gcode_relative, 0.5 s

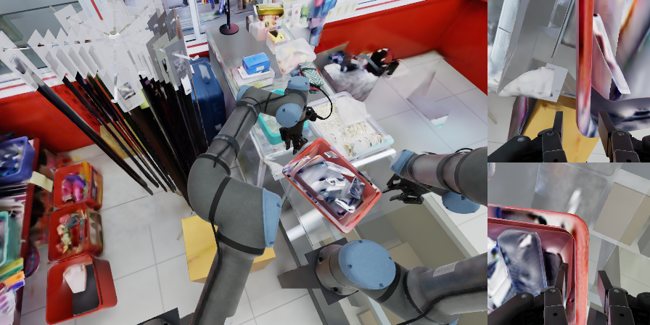R 160 -642 194, 15 26 -95, -91 -34 -24, 34. L 484 -373 195, -27 2 -96, -91 -34 25, 35. Camera 55 12 1046, 45 -17 -87, -35 -94 0

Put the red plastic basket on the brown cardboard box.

T1 G91 G1 X5.6 Y4.9 Z-45.9 A0.0 B0.0 C0.0 S34.0
T2 G91 G1 X-14.7 Y-4.8 Z-43.4 A0.0 B0.0 C0.0 S35.1
